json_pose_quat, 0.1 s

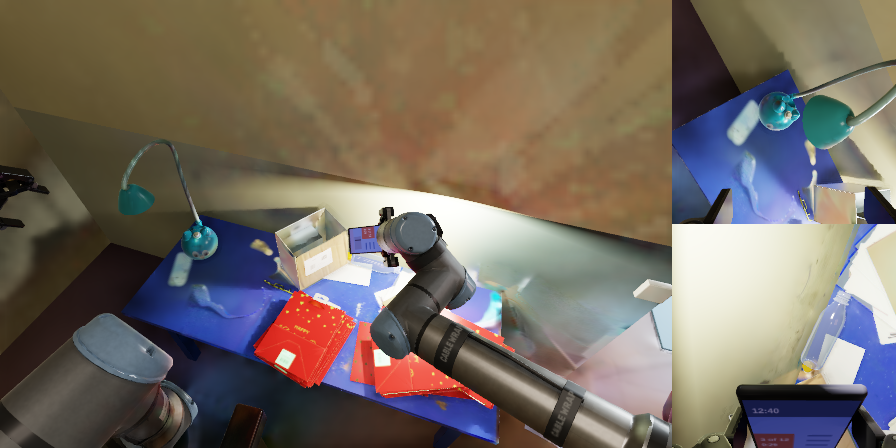R 601 -14 326, 61 14 -78, -76 -20 -62, 74. L 414 723 508, 59 -16 -79, 61 -55 57, 88. Camera -20 13 1039, 67 11 -73, 16 -99 0
{"right": {"position": [0.601, -0.014, 0.326], "rotation": [0.257, -0.745, 0.580, -0.207], "gripper": 0.074}, "left": {"position": [0.414, 0.723, 0.508], "rotation": [0.216, 0.847, 0.420, 0.243], "gripper": 0.088}}

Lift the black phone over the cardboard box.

{"right": {"position": [0.577, 0.018, 0.347], "rotation": [0.287, -0.695, 0.637, -0.172], "gripper": 0.034}, "left": {"rotation": [0.216, 0.847, 0.421, 0.243], "gripper": 0.087}}
